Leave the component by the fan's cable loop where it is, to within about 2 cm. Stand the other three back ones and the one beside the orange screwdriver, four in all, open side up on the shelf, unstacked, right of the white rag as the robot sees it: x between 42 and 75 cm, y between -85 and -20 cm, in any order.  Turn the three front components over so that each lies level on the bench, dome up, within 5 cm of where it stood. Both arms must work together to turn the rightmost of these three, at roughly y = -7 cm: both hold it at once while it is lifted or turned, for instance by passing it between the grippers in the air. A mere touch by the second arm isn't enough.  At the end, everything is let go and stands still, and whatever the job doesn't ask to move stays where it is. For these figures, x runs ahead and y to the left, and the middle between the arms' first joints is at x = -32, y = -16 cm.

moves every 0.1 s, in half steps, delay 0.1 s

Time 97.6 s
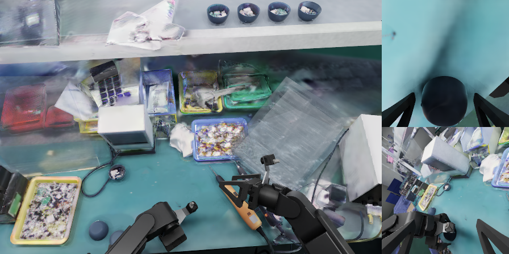C557 R521681324416530546552571548081e601659235 L479734301500600500555500417077e425665248

L502458500
L502440500
L488418501
L470404498
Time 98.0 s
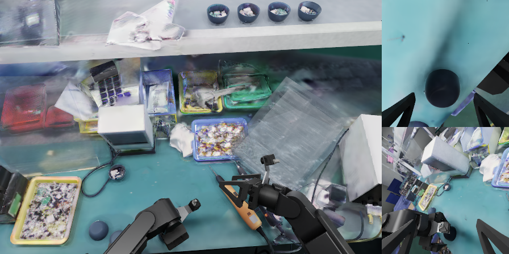C557 R521681324416530546552571548081e601659235 L480725301499600499554500416077e423664248

L450400495e406450526
L443404488e368408563
L418414499509508509500
L432422499508506505500
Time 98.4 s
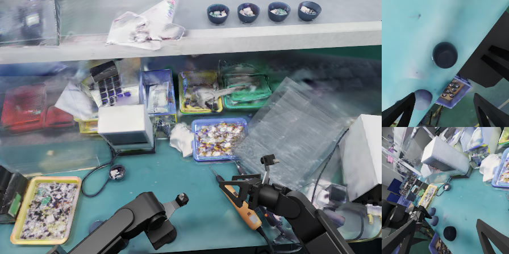C557 R521681324416530546552571548081e601659235 L470707299500600498557499418077e407655253

L471452484e445444518
L475470486
L484482499
L496492498e490488505
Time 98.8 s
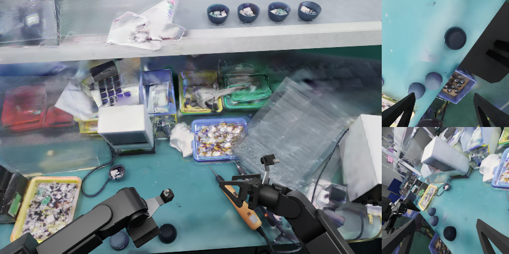C557 R521681324416530546552571548081e601659235 L463698298499600500555501417077e395644257

L498496498e494490506
L496496500
L494498498
L496500498
